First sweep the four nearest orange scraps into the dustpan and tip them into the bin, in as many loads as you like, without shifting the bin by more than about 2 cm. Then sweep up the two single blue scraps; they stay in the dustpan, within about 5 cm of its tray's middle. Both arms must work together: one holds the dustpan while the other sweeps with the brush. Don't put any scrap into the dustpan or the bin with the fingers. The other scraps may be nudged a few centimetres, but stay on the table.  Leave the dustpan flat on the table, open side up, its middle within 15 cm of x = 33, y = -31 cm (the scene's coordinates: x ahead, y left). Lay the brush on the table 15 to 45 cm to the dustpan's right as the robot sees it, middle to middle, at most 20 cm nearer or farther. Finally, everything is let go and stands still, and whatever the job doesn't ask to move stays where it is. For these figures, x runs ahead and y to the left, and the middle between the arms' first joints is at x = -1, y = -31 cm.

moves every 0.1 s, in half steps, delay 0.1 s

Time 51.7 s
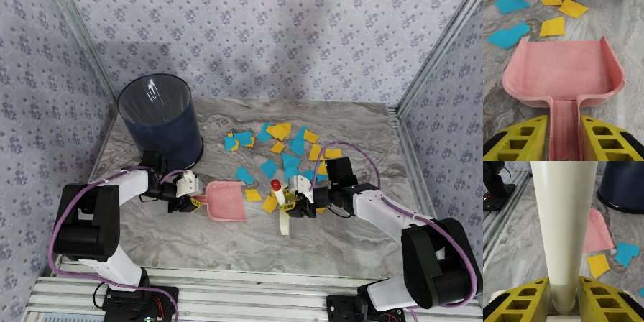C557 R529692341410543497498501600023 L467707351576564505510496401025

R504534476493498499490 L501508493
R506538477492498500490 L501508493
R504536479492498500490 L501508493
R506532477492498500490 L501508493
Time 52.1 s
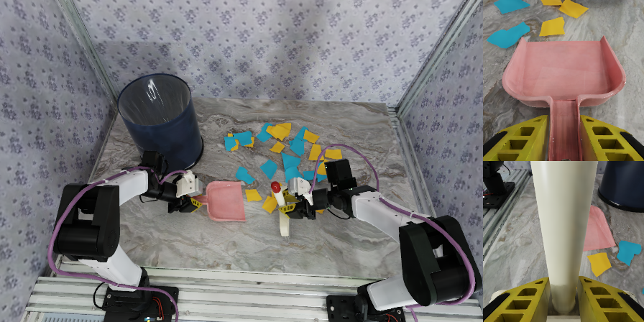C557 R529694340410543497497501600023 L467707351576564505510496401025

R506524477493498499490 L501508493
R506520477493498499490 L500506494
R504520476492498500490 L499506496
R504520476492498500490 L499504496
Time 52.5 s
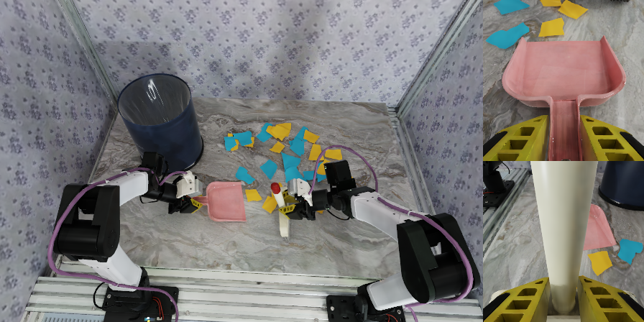C557 R529695341410543497497500600023 L467707350577563505510496401025

R504520476492498500490 L499504496
R504520476490498499490 L499504496
R506520475490498499490 L499504496
R506520475490498499490 L499504496
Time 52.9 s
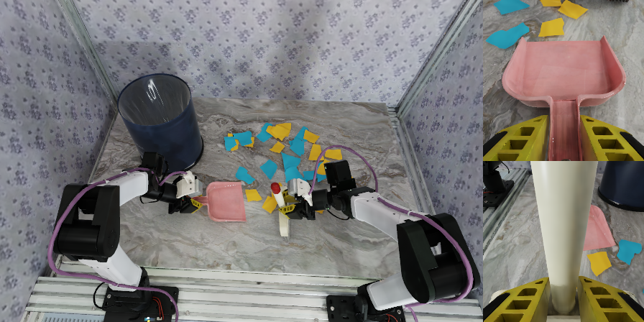C557 R529695341410543498497500600023 L467707350577563505510496401025

R506520475490498499490 L499504496
R506520475490498499490 L497504497
R506520475490498499490 L499504499
R506520477490498499490 L497504497
R504518482492498497490 L499504499
R504518484493500496490 L497504497
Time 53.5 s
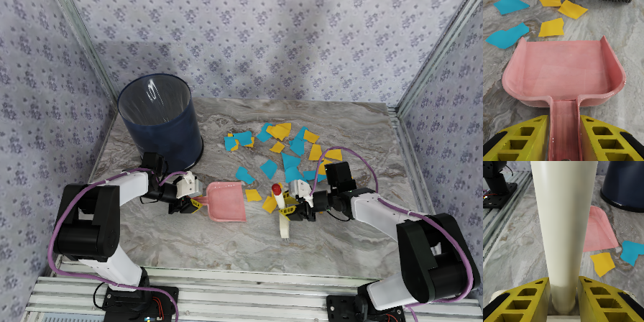C557 R529696340409541496496501600023 L467707350577563505510496401025

R504518487492500494490 L499504499
R504518487492500494490 L499504499
R504518487492500494490 L499504499
R504518487493500493490 L499504499
R504518487493500493490 L499504499
R504518487493500493490 L497504497
R504518490494500494490 L497504497
R504518490494500494490 L499504499
R504518490494500494490 L499502499
R504518487493502493490 L499502499
R487514490493498493490 L497504497
R470510490492494494490 L497504497
R450508501493492493490 L497506497501500501490
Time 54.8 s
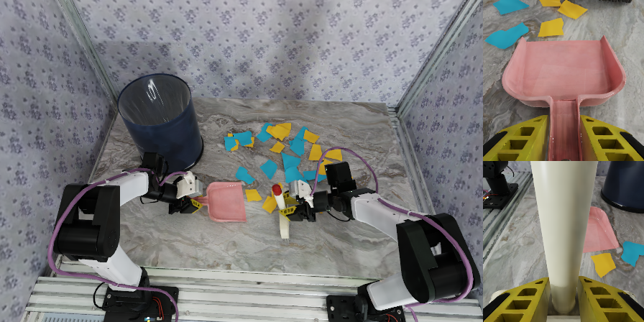C557 R529696339409541495495501600023 L467707350577563505510496401025

R431508512493490493490 L497506497
R423508528493492493490 L497506497
R425508538494494494490 L497506500
R430508541496496493490 L497506500
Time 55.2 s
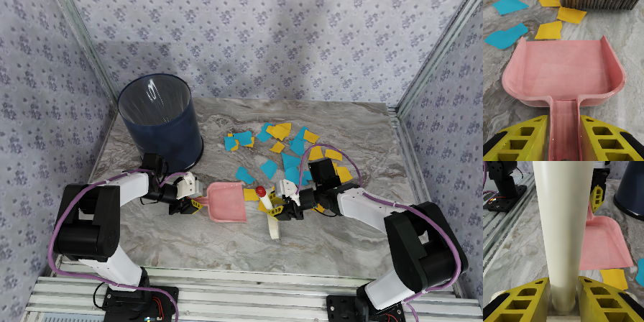C557 R519696340410541487486502599023 L467708350578563505510496401025

R436508538496498493490 L497506500
R443508531496500493490 L497506500
R449508528496500493490 L497506500
R465508521496502493490 L497506500
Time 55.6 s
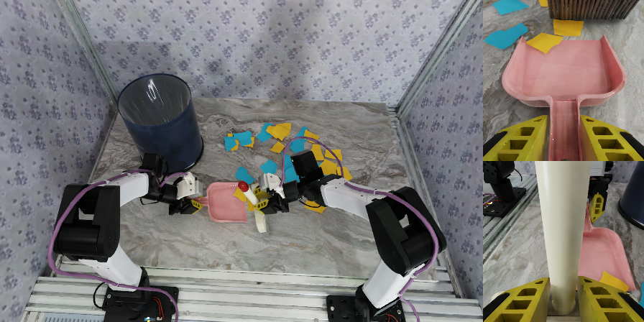C557 R509696344411541482481502598023 L467708350578563505510496401025

R467508518496502493490 L497506500
R469508514496504493490 L497506500
R466508514497502494490 L496506501
R470508513497504494490 L496504501
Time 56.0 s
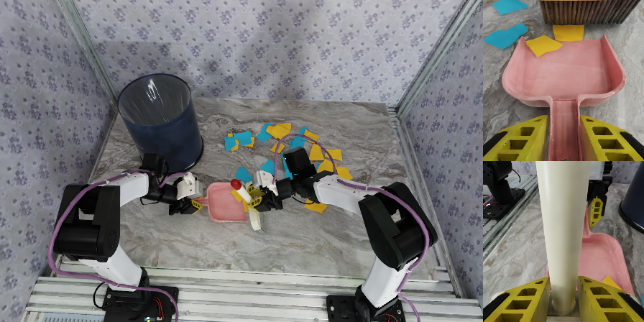C557 R505696345411541480479502598023 L467708350578563506510496401025

R473508513497504494490 L497504500
R473508513497504494490 L497504500
R470508513497504494490 L497504500
R470508513497504494490 L497504500
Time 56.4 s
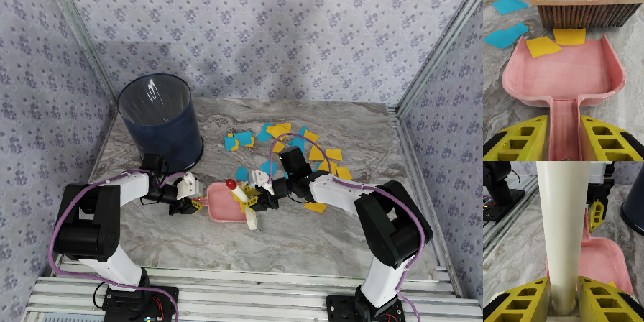C557 R502696346411541479478502598023 L467708350578563506510496401025

R474508511497504494490 L497504500
R480508511497504494490 L497504500
R483508511497504494490 L497502500
R486508511499504493490 L497502500
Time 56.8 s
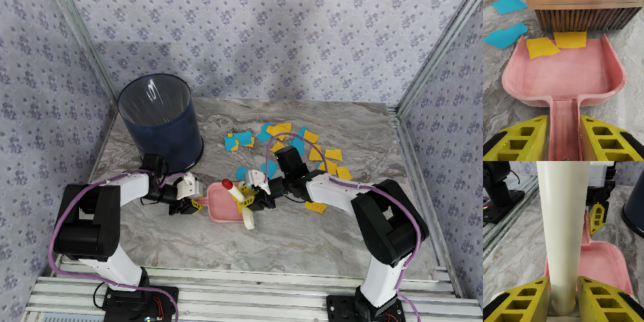C557 R500696346411541479478503598023 L467708350578563506510496401025

R487508510499504493490 L497502500
R489508508497504494490 L497502500
R489508508497504494490 L497502500
R489508508497504494490 L497502500
R489508508497504494490 L497502500
R489508508497504494490
R489508508497504494490
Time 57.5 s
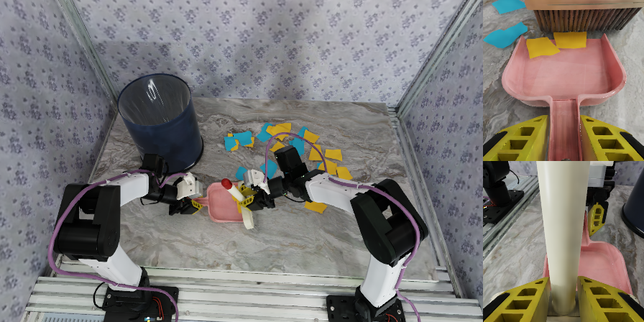C557 R500696346411541479478502598023 L467708350578563506510496401025

R491508506497504494490
R496508504497504494490
R499508501
R501508501
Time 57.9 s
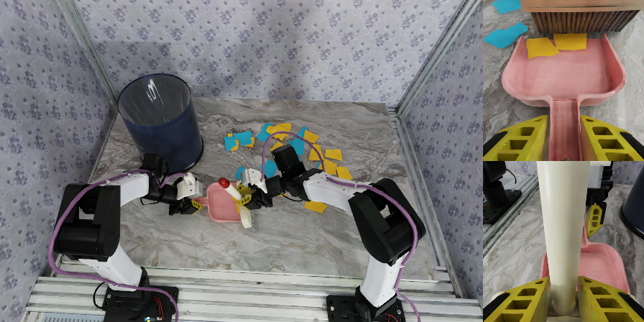C557 R498696347412542480479503598023 L467708350578563506510496401025

R501508501
R501508501
R501508501
R501506501
R501508501
R503508500
R503508500
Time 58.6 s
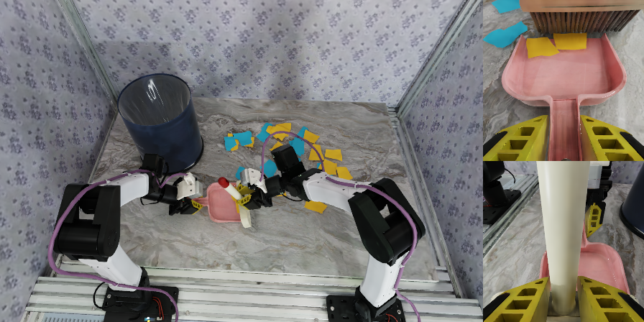C557 R498696347412543480479503598023 L467708350577563506510496401025

R501506499
R501508499
R503506500
R503506500
R497506497
R492506497
R486506497
R482504496
R487504496
R493504496
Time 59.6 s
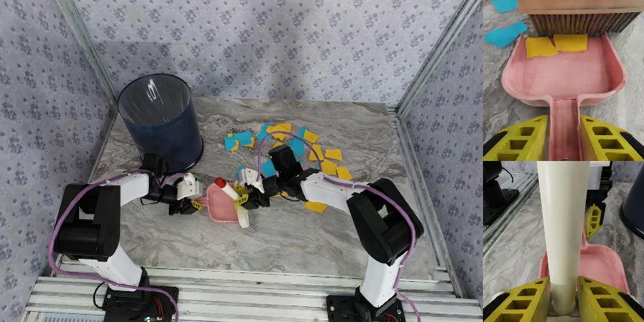C557 R496696347412544481480503598023 L467708350577563506510496401025

R497504497
R497504497
R497504497
R497504497
R497504497
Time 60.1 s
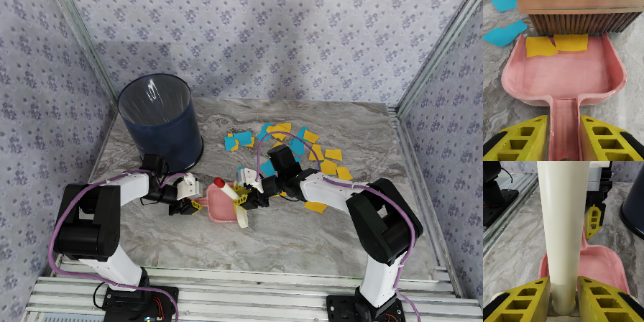C557 R496696347412544481480504598023 L467709350577564506510496401025

R497504497
R500488497
R501472496
R516448499 L496490499500498492490
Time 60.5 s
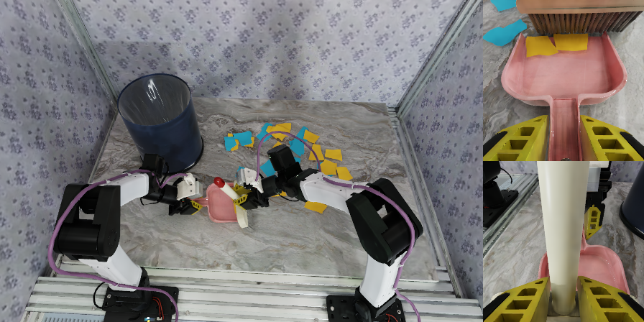C557 R496696347412544481481504598023 L467709350577564506510496401025

R531422500 L493482496502496484490
R558416502504504504490 L493474493500496477490
R582412501508506509490 L494464491502496470490
R596414501513510513490 L500456489506496466490
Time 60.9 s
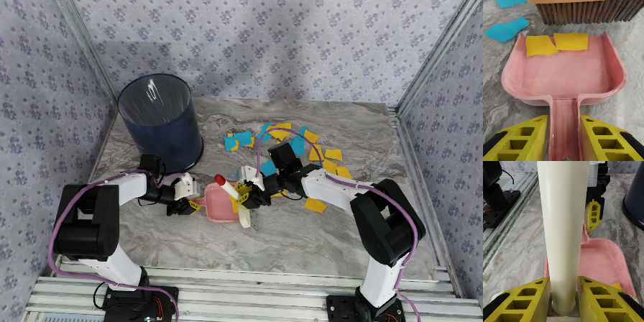C557 R499693347414546480483510598023 L465709350577563506513494401025

R600436491511510514490 L518428490510498459490
R599456481508510511490 L531398495516500453490
R599466478508510511490 L540370500523498449490
R569462479511504511490 L534388503520500455490
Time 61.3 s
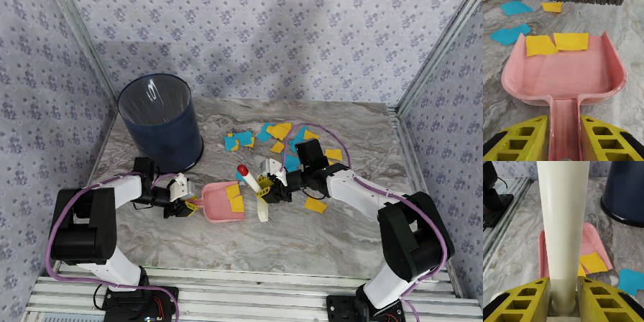C557 R514689349411545491494509599023 L464704348582557508515492401025

R568458481514504514490 L534392500517500455490
R572458479514504514490 L537394500516500456490
R592462479513510516490 L540382500519498453490
R569462482513506513490 L534396503521500459490
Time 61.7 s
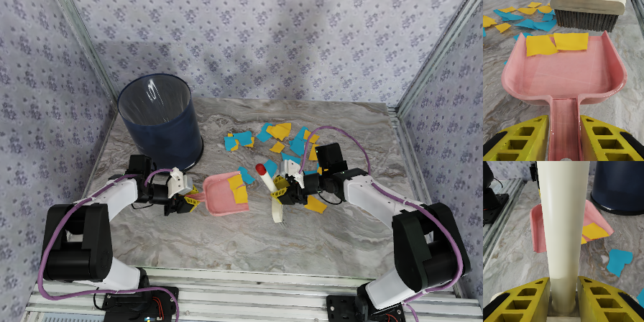C557 R526688349410544498502509600023 L466694347588547513519492402025

R564464476513504513490 L534400503521504462490
R568464475513504513490 L535406502520506463490
R584468471513508513490 L535402499521508462490
R565466475514506511490 L531412497523508466490
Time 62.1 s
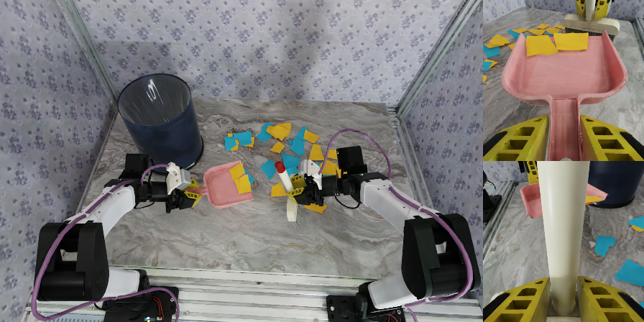C557 R538688349409542506510508599023 L469686348591538518523492403025

R561466471514504511490 L531410497524510468490
R565468469513504513490 L531410495524510468490
R575468468511508514490 L533406493526512469490
R581468471513510513490 L534396492528512466490
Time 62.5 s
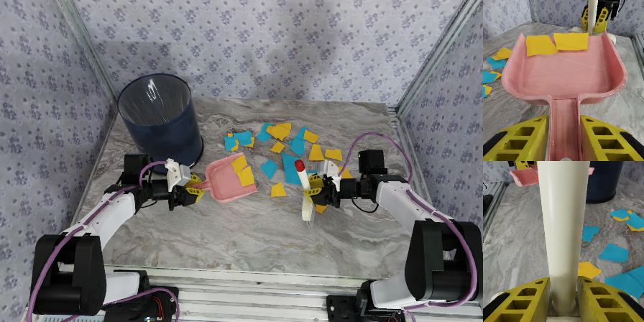C557 R550688349410540514519506598023 L471680349593530522526491404025

R578466468513508513490 L534390492528512466490
R555464471513504513490 L530404487527512470490
R548472478513504513490 L527404487530514470490
R544484479511504514490 L527406485530514470490
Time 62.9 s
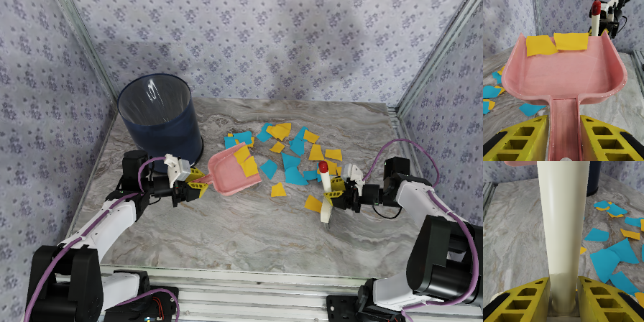C557 R563688348411539522526505596023 L473673350594521525528491404025

R533482482510504513490 L524416482531514472490
R517474486510502513490 L519424479533516473490
R499464487511498511490 L514434477533516476490
R496462490511498511490 L513440476533516479490
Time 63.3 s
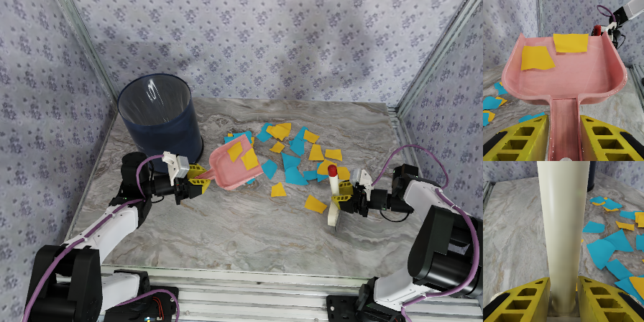C557 R569691346411539525529505596023 L475668351595511527529490405025

R496462493508498511490 L511448477528516489490
R496462493508500511490 L510454476527518499490
R496464493508500511490 L511458475524518504490
R496466493507500513490 L511456475524518510490
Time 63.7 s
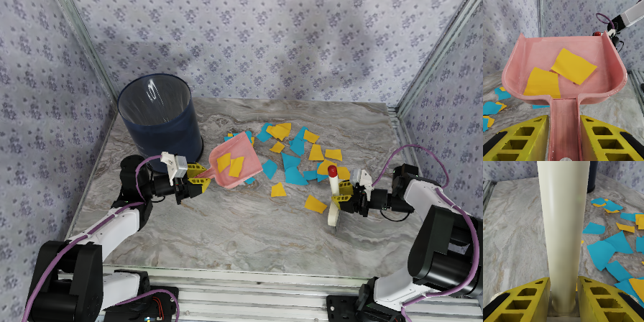C557 R569690346411538524528504596023 L475668351596508528528489405025

R496466493507500513490 L516476473523516517490
R496466493507500513490 L519504473518514521490
R496466493507500513490 L523538475511508528490
R497466491508500511490 L526556480508504534490
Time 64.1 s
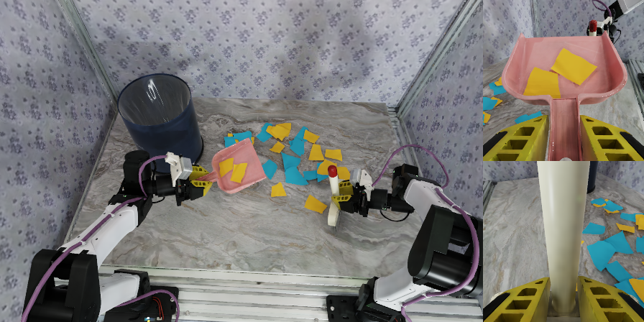C557 R569690346411538524527504596023 L477670348595518524526490404025

R497468491507502510490 L523542489511504531490
R499472493506502509490 L523542497511502531490
R500472494506502509490 L524544504511502531490
R500472494506502509490 L525534509513502527490
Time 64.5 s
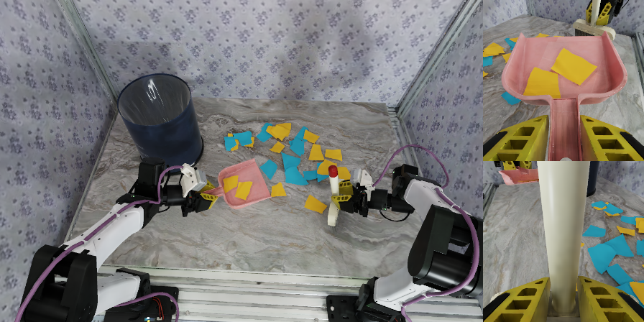C557 R568689346410537524527503596023 L480684344590538521528488405025

R500472494506502509490 L530530513513502524490
R500472494504502507490 L530520519515500521490
R500474494504502507490 L532514521517500517490
R500476494506502506490 L530504524517500511490
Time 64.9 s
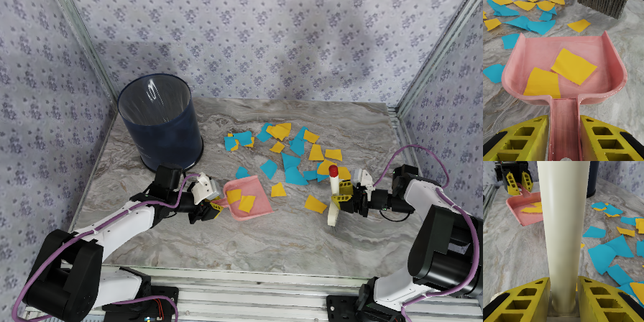C557 R568689346410536524527504596023 L484696342581556518530488405025

R499476496506502506490 L528494528517500509490
R500478497506502506490 L530484530517502506490
R501478496504502504490 L532476530516502502490
R501478496506502503490 L531472528516502499490
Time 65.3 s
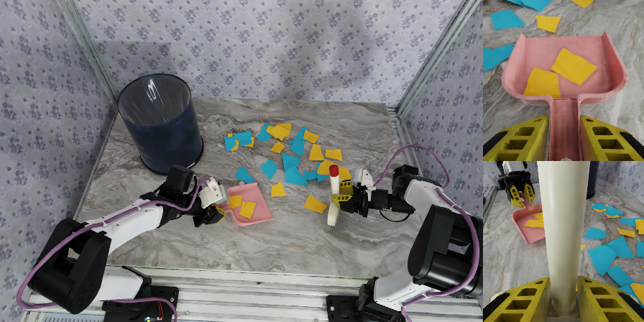C557 R568689346409535524527504596023 L485702342573566518532490406025

R501486496506502503490 L528470526513504496490
R500492494506502503490 L527466524514504494490
R501496496506502503490 L528462526513504493490
R501502496506502503490 L531462523513506493490
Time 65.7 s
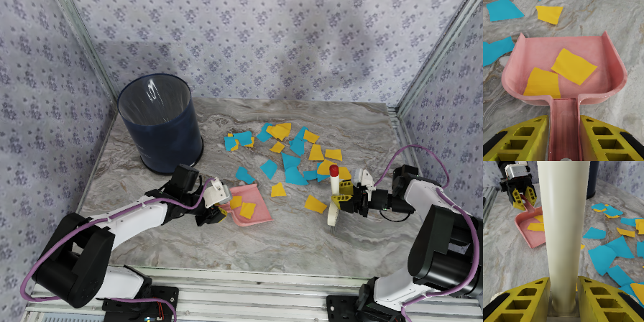C557 R568689346409535524527504596023 L486704343569570518533491406025

R501502496506502503490 L530462521514506492490
R500500494504502504490 L527460521516506487490
R500500494 L525460520514506486490
R500500494 L525460520514506486490
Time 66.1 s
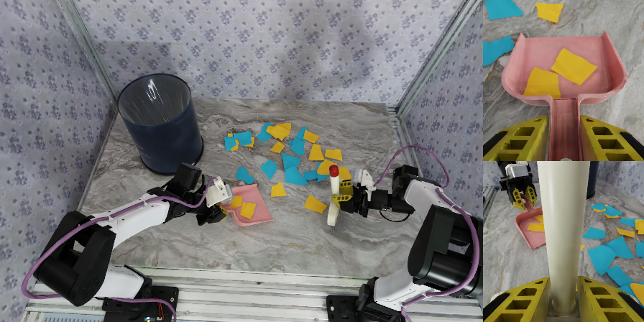C557 R568689346409535524527504596023 L486704343567572517533492406025

R500500494 L525460520514506486490
R500500494 L525460520514506486490
R500500494 L525462520514506486490
R500498494 L525462520514506486490
R501498496 L525462520514506486490
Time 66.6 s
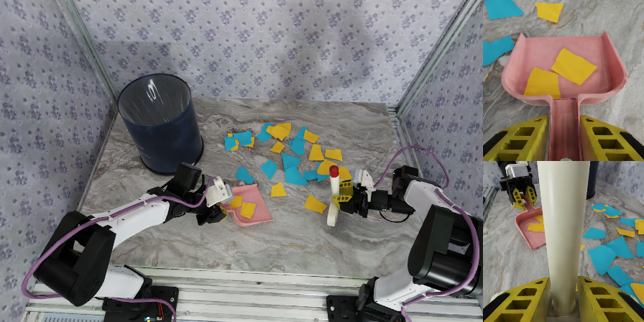C557 R568689345409534525528504596023 L486704343567572517533492406025

R500496500 L525462520514506486490
R500496500 L525462520514506486490
L525462520514506486490
R499496499 L524468516513506487490
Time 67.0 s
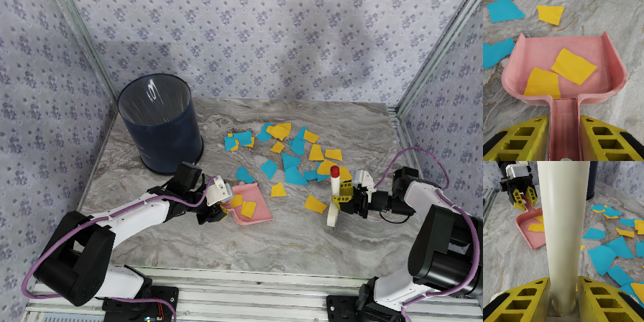C557 R568689345409533525528504596023 L487703344568571518533492406025

R499496499 L521474510511504489490
L518478507509504489490
R500496497 L516478507509504489490
R500498497 L514478509509504489490
